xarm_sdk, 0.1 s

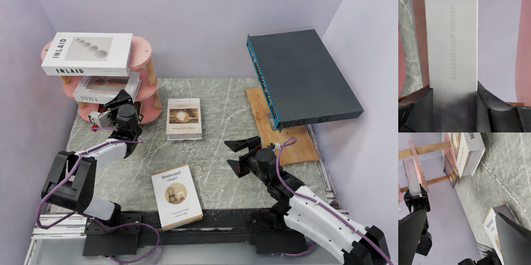R 224 -129 164, 81 40 -43, -39 -18 -90, 88. L 434 284 234, 84 54 -9, 13 -5 99, 39. Camera -179 8 966, 52 -2 -85, -2 -100 2
right.set_servo_cartesian([224.3, -128.9, 164.1, -115.5, 0.7, -63.8])
right.set_gripper_position(844)
left.set_servo_cartesian([433.6, 284.2, 234.1, 95.2, -6.4, 122.1])
left.set_gripper_position(374)

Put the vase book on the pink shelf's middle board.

right.set_servo_cartesian([224.3, -128.9, 164.4, -115.5, 0.7, -63.7])
right.set_gripper_position(847)
left.set_servo_cartesian([434.9, 293.5, 227.2, 92.9, -2.8, 126.9])
left.set_gripper_position(320)
